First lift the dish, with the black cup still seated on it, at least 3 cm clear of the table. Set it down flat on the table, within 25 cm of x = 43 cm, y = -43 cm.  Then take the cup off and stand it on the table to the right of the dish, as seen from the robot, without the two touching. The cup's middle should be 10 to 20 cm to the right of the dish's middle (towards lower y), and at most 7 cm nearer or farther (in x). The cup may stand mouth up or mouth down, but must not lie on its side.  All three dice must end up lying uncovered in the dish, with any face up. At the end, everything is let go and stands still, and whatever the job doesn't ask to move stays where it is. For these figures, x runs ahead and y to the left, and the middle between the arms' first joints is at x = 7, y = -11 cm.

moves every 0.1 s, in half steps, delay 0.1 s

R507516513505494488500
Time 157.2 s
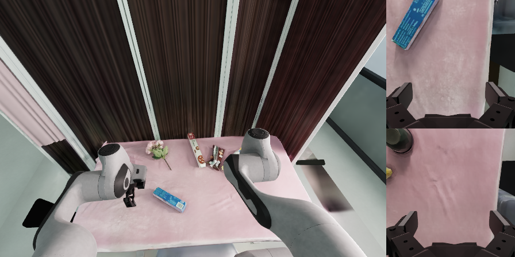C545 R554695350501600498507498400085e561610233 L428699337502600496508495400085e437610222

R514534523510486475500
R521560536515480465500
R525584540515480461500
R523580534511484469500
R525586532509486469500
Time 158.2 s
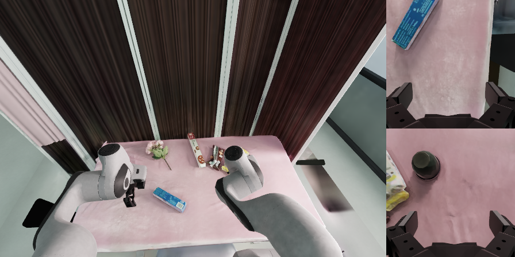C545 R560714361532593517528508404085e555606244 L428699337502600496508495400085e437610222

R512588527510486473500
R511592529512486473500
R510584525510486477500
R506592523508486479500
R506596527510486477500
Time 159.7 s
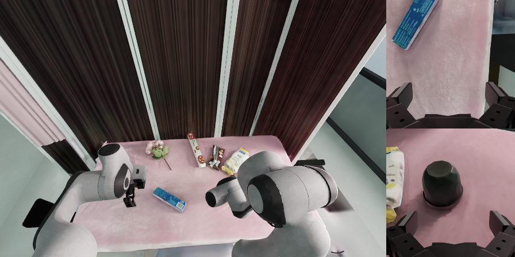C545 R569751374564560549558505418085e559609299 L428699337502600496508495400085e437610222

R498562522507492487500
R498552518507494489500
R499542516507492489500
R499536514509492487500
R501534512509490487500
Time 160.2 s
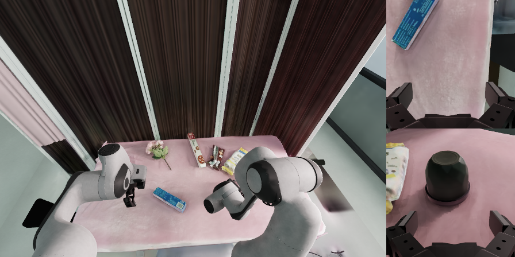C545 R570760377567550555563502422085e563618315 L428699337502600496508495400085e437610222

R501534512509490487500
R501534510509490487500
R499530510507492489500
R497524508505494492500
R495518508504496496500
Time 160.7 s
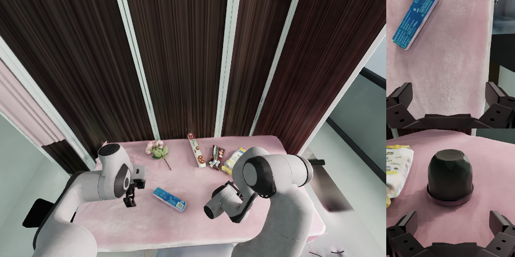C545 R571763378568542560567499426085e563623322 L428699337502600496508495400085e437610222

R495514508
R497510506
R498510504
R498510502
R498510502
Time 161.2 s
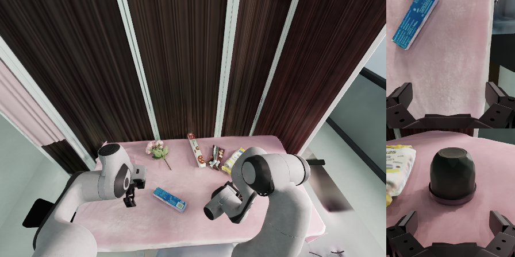C545 R570764379567541562568499426085e563625324 L428699337502600496508495400085e437610222

R498506502
hold
hold
hold
hold
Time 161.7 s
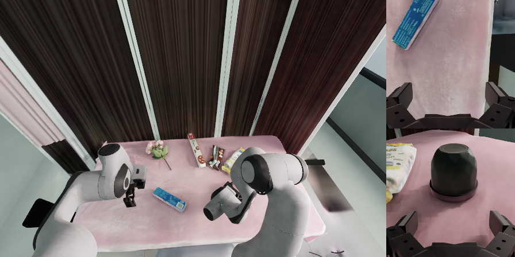C545 R570766379567540562568500427085e563626325 L428699337502600496508495400085e437610222

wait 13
R511502509
R522506518
R536506529
R543508538
R546510544
R546510546
R544512546494502503500
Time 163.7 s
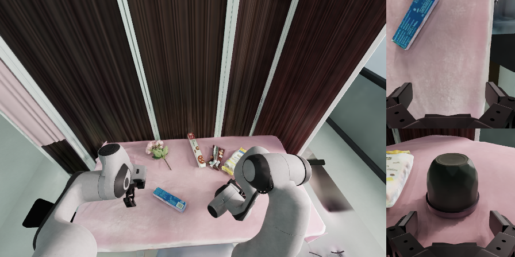C545 R577765384568538563568501427085e565626325 L428699337502600496508495400085e437610222

R540512544494500503500
R535512539494500501500
R529512533494500501500
R524514528494500501500
R520516524494498501500
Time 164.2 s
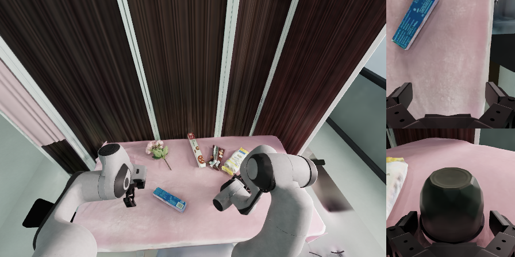C545 R584764390568538562567501426085e568627325 L428699337502600496508495400085e437610222

R516516522494498503500
R514518519494498503500
R511518515494500501500
R505516510494500501500
R501518506494500501500
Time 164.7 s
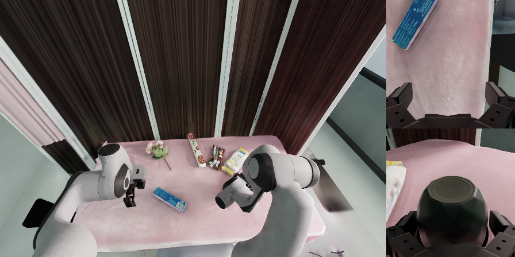C545 R587764394568538563567501426085e570627325 L428699337502600496508495400085e437610222

R500520504494498501500
R500520504494498501500
R500520504494500501500
R502518504494500501460
R502514504496500502460
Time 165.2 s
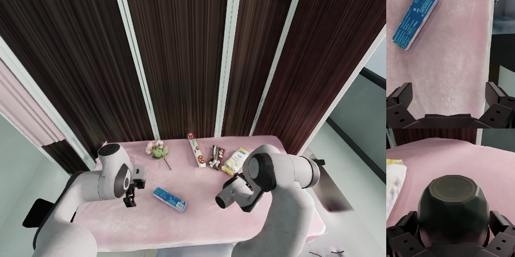C545 R587765394568539563568501427083e570627325 L428699337502600496508495400085e437610222

R502510504498500502460
R500510500498500502460
R500510498498500502460
R498510496498500502460
R498510496
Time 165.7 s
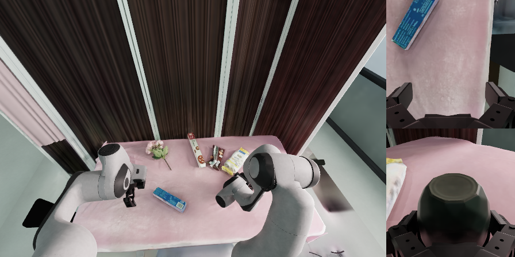C545 R587765395567539562568500427080e570627325 L428699337502600496508495400085e437610222

R498510496
R498510496
R498510496
R498500496
R498490496
R498470496
R498448496
R498434496
R498420496
R499428490
R497442484
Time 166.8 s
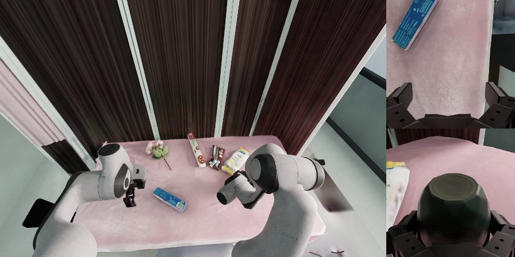C545 R587761397566542562569500427080e570624322 L428699337502600496508495400085e437610222

R498456480
R498468478
R498472480
R499472484
R499476490
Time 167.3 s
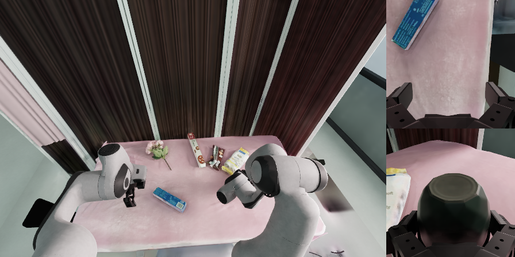C545 R587758396566542562568500427080e569621319 L428699337502600496508495400085e437610222

R500484496
R502492500
hold
R500504502
R500506502
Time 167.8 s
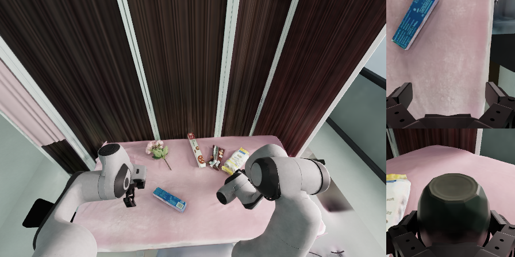C545 R587754394567541562568500427080e568619316 L428699337502600496508495400085e437610222

R500506502
R500506502
R500506502
R500506502
R500506502
R500506502
R500506502
R500504504
R500502504
R499500506
R499500506
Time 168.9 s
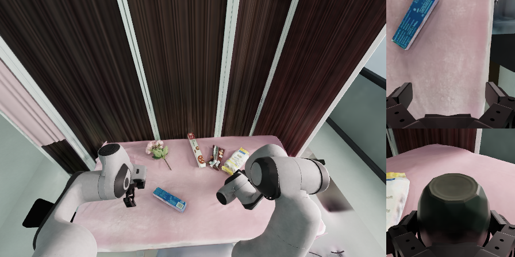C545 R587755394567541562568500426080e568619316 L428699337502600496508495400085e437610222

R500500504
hold
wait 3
R500512500
R500526500
R500542500
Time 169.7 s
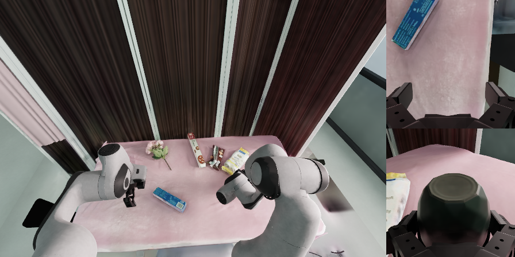C545 R587755394567540562568500426080e568620317 L428699337502600496508495400085e437610222

R500556502
R500558504
R497554508
R497540508
R497524510
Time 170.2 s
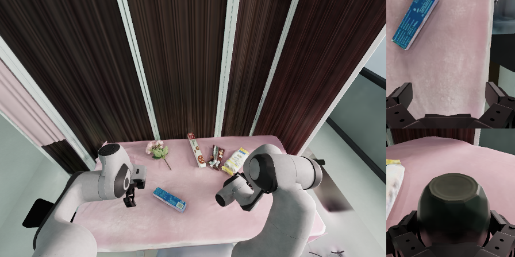C545 R587764393568541560567498426080e569625323 L428699337502600496508495400085e437610222

R499512510
R497508506
R498508504
R498508504
R498508504502498504514
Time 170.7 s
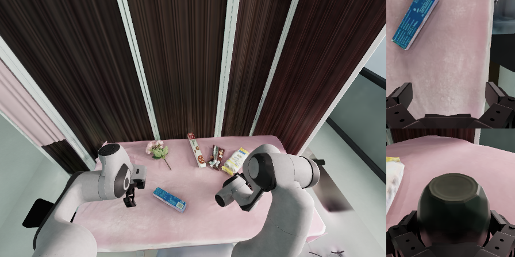C545 R587765394569540561567498426080e570627325 L428699337502600496508495400085e437610222

R498508502502498504505
R498508502500498504505
R498506500
hold
hold
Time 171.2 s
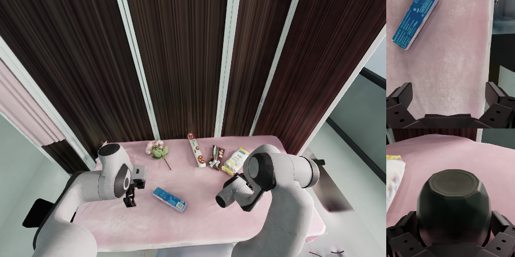C545 R587766394567540562568500426085e570628326 L428699337502600496508495400085e437610222

R500496502
R500496500
R500494500
R500494498
R500484498
R500472498
R500460498
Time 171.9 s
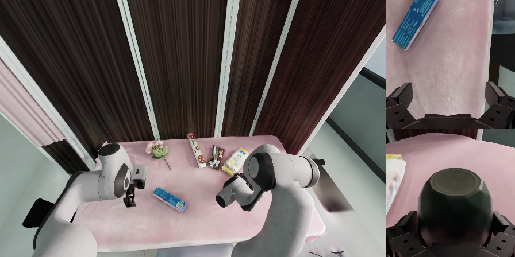C545 R587766395567541562568500427085e570627325 L428699337502600496508495400085e437610222

R502450496
R503456492
R505466486
R506478482496502496500
R506488480496504496500
